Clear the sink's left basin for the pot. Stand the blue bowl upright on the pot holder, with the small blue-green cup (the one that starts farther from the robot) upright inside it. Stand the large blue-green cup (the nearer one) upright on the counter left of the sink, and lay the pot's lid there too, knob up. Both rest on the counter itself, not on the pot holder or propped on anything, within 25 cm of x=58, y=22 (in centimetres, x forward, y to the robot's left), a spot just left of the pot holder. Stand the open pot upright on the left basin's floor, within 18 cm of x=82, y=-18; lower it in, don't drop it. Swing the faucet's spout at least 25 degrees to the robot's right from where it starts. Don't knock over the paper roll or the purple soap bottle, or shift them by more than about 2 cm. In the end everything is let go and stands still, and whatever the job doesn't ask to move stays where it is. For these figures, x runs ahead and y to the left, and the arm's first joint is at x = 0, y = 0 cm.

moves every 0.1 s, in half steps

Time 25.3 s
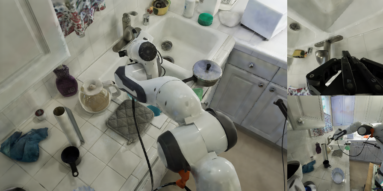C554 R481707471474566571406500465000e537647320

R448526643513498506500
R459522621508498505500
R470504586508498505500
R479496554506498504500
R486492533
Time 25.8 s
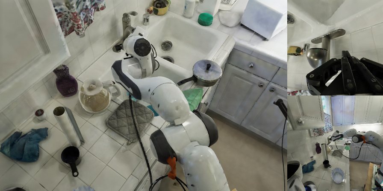C554 R476712487473562574406501465000e533669332

R492492518
R493494511
R496496506
R497500503
hold
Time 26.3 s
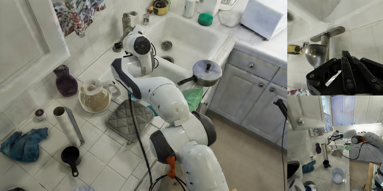C554 R475710488472562574406500465000e533672333

R500504500
hold
hold
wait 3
R522500501497504499500
R542500504495506498500
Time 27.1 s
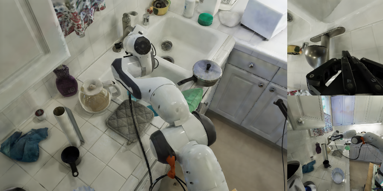C554 R475711489472562574406500465000e533673333

R566500506490508497500
R582498508490510495500
R589494510490510495500
R590490512492512496500
R586490515497512497500
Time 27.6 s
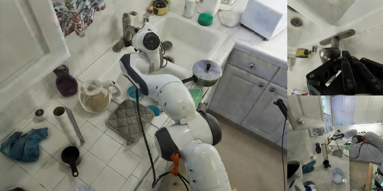C554 R489712492477565572405499470000e537672335

R589492521502512499500
R587494528508512499500
R587494534515512501500
R585494541525512504500
R581500547529512504500
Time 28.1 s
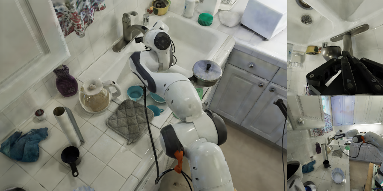C554 R503709498480560578403499476000e542673336

R571506544531510504500
R561508539529508504500
R539506526520506503500
R521502516514504503500
R508496510509502501500
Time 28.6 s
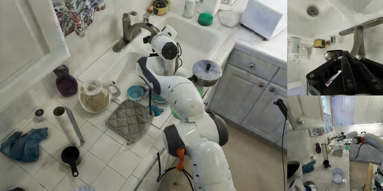C554 R512711503483550585402500480000e544678338

R500492506507500502500
R499492504
R499494504
R499496503
hold
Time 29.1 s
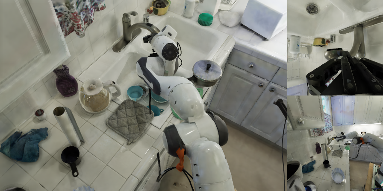C554 R512710504483547586402500480000e544678338

hold
hold
R506492476500500500540
R513486453500500500540
R529478411495500498540
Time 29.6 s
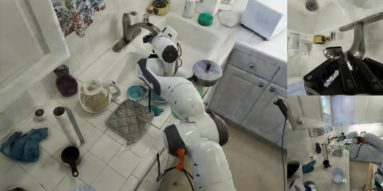C554 R512709503482544588402500480016e545676338

R530482408490500497540
R543472372483498495534
R578480352469494492525
R615492332457490488517
R655512341444486482508
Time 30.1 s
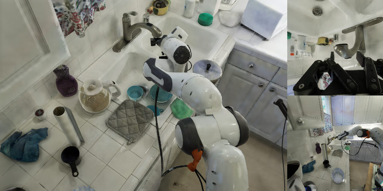C554 R525704491482551584402499479055e554656330

R677528350433482475500
R682540363428480473500
R677546378428478473500
R671550391431480474500
R667548405433480475500
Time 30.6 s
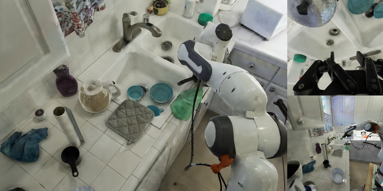C554 R561710472482582554405501468055e571643321

R658542421439482478500
R654536437443484478500
R623534459455488480500
R599532474464492483500
R560526489476496486500
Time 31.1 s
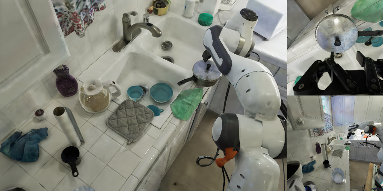C554 R585714462485595527409498458055e578650325

R532518495483500489500
R518510496490502489500
R510506492492502490500
R509502488492502490500
R510502486492502490500
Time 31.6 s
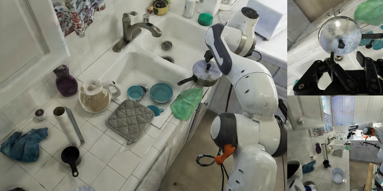C554 R587716463487596524410498457055e578655328

R510502488493504492500
R507502491495504493500
R504504494497504497500
R501504497
hold
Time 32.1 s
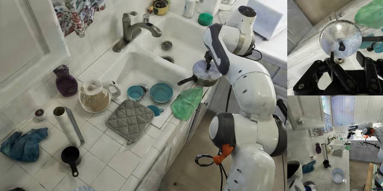C554 R588716461490597522409500458055e577655328

hold
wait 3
R497520503
R496542508
R494562513
R492576518
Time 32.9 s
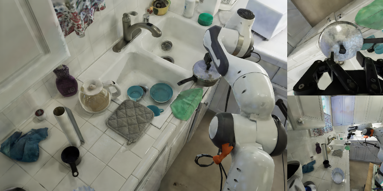C554 R588721462490597520409499458055e577657329

R492576520
R494572519
R497546514
R499524509
R500504506
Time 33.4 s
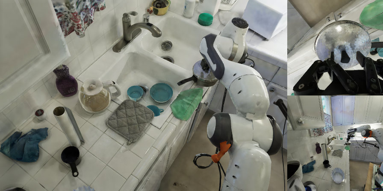C554 R587732464489597520409498458055e578662332

R501496504
R501494504
R501494504
R501496502
hold
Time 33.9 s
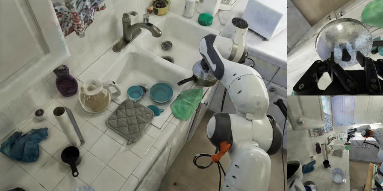C554 R587732465490597522409500458055e577662332

R501498496
R500500494
R501500491
R500498494
R500498494
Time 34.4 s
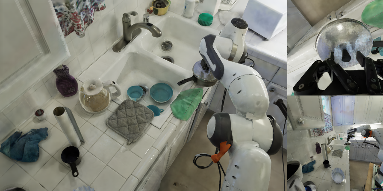C554 R587732465490597522409500458055e577661332

R501498496
hold
hold
hold
hold
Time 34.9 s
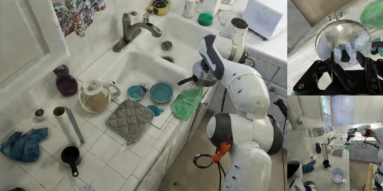C554 R587731464490597521409500458055e577660331

hold
R501500502500500500460
R501500502500500500460
R501500502500500500460
R501500502500500500460
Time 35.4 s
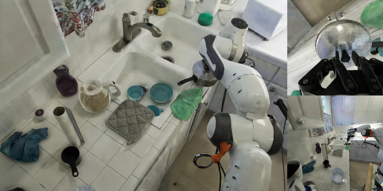C554 R587732464490597522409500458029e577660331

R501500502500500500467
R501500502500500500476
R501500502500500500479
R501500502500500500479
R501500502500500500479
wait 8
R501476502
R499452503
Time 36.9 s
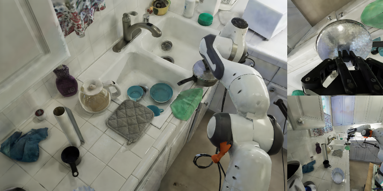C554 R587730464490597522409501458021e577659331

R477428483501498502490
R453412464501494502490
R418428432498490501490
R390448404496488501490
R397472399494490502490
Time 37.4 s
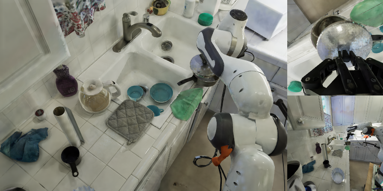C554 R579718461490597523411501454021e575652327

R412488404496492501490
R445498426
R469504445
R483504464
R487502475499504504490
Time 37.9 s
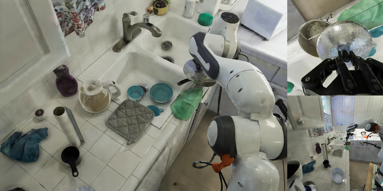C554 R571718452490597520413502450021e572642320

R489500481500504506490
R489498483502504506490
R491498482
R492500484
R493504488
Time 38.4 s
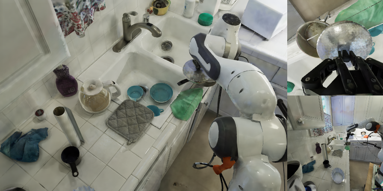C554 R570717450489597522412500452021e572640317

R495504493
R498506501
R501504504
R502502506
R500500506
R500500506
R500500506
R500500506
R500500506
R500500506
R500500506
R479502489500496500490
R460504472500494500490
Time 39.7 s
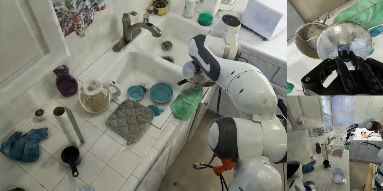C554 R569717449488597521412500452021e571638316

R420506440500488500490
R389508406500482500490
R364506373499476498490
R353504349499474496490
R355504336499472496490
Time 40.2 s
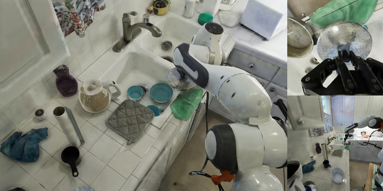C554 R547719438484597520418498443021e566632308

R357506331501472496490
R363510329501470496490
R366512332502470495490
R367512334502472495490
R368512337502472495490
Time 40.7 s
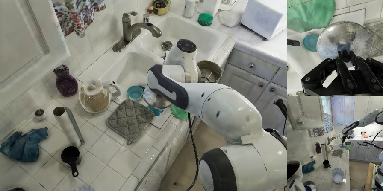C554 R518721412481597516428498431021e558622292

R369512339502472495490
R368512344502472495490
R370512347502470495490
R370514349503470497490
R373516351503464497490
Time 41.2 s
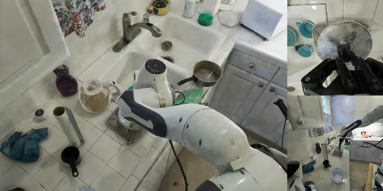C554 R489722387479597512442498419021e552619279

R376518352505456496490
R379520350505440496490
R380524352506428498490
R399544369504428499490
R414564387504434499490
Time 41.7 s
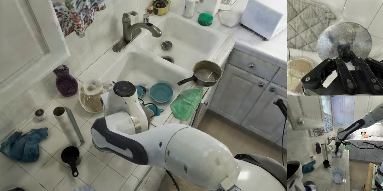C554 R464726361476597505475499403021e548618273

R452582428504454499490
R477594461502472499490
R497588486502486499490
R505576496501490497490
R503552497501492497490
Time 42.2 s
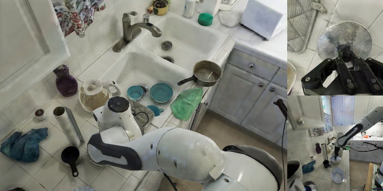C554 R459739355475597502486499401021e546619278

R503530497503492497490
R505516496503492497490
R505508496505492496490
R507506495505492496490
R507506495505492496490
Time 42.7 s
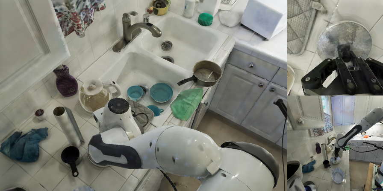C554 R459741355475597502487499401021e546620280

R506506493503492497490
R504506494501494497490
R502504495
hold
hold
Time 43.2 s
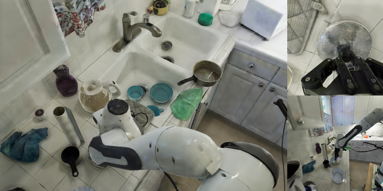C554 R460742354476597502490500400021e546620280

hold
R502500499500500500519
R502500499500500500519
R502500499500500500519
R502500499500502500511
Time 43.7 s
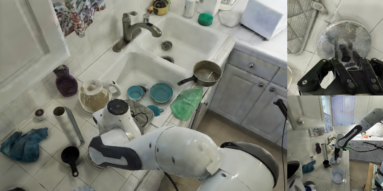C554 R460742354476597502491500400039e546620280

hold
hold
hold
hold
hold
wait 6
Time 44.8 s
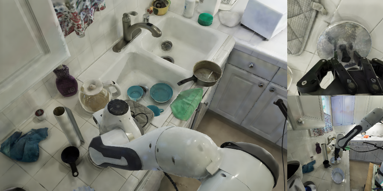C554 R460742354476597502490500401040e546620280

hold
R506476500
R510454498
R528414507499498498500
R545382513497496497500
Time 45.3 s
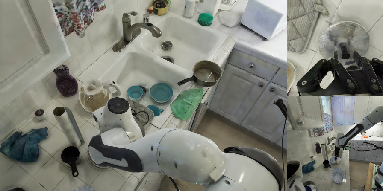C554 R462737355477597504489501401040e547619276

R572394557495486493500
R589418597493480492500
R599460632490474489500
R603494654486470486500
R596516665484468485500
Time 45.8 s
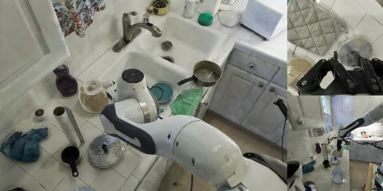C554 R480722372484599502499501400040e550619276

R590526671484466485500
R585530675482466485500
R586530677484466485500
R582542677484468487500
R580556677484470487500
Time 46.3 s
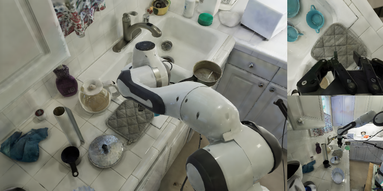C554 R499725400495600494515495401040e551627300

R571584672485472488500
R565608666485474488500
R549640650488478490500
R536662638488482491500
R515682616492486495500
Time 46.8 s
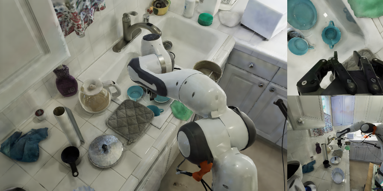C554 R511743425502599489526489404040e550647323

R502692599492490496500
R496684582494492496500
R493672575497492497500
R494638564499492498500
R495608555501494497500
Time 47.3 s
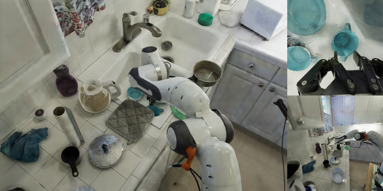C554 R510772435503599486527485405040e547670336

R499570543501494497500
R503540531501494497500
R506524521501494497500
R509516512501494496500
R509516507499494496500
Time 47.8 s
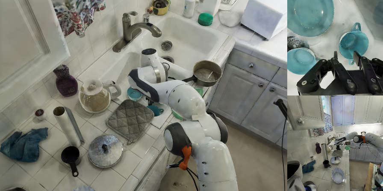C554 R509777439502599487527487405040e545678338

R510518505498494494500
R508518505499494496500
R505512507
R502504506
R501498504
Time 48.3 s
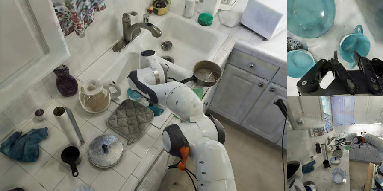C554 R510780439504599487530486406040e544681339

R501494502
R500494500
hold
hold
hold
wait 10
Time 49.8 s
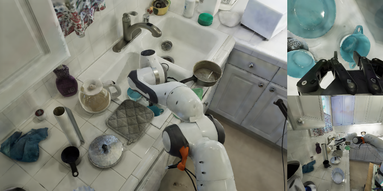C554 R510779440504599487530486406040e544682339

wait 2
R501514502
R501534502
R501554502
R500572506
R500578513
R501576515
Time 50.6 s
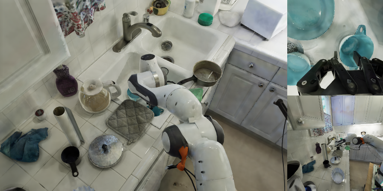C554 R511787437504599485530484406040e544684339

R501554519
R497532522
R498516524
R496508525
R496508525
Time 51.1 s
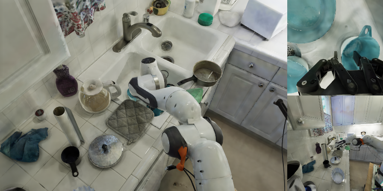C554 R511792438504599485530484406040e544688340

R497510520
R498508518
R501502515
R502498510
R502494506
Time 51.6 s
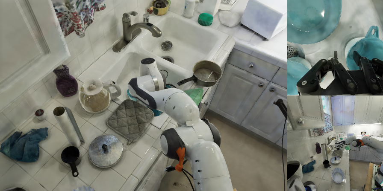C554 R510793440504599487530486406040e543691340

R501494502
R501496497
R501498496
R501500496
R501500496
R501500496
R501500496
R501500496
R501500496
R501500496
R501500496497500499460
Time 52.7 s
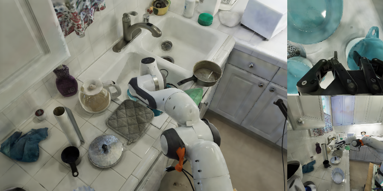C554 R510793441504599487530487406039e543691340

R501500496497500499460
R501498497500500500463
R500498500500502500472
R501498502500502500482
R501498502500502500491
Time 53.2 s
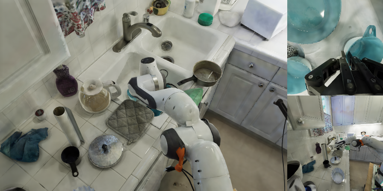C554 R510792440505599486530485406006e543691340

R501500502500502500494
R501504502503502501495
R501504502503502501495
R501504502
R501504502
R501504502
R501504502
R501504502
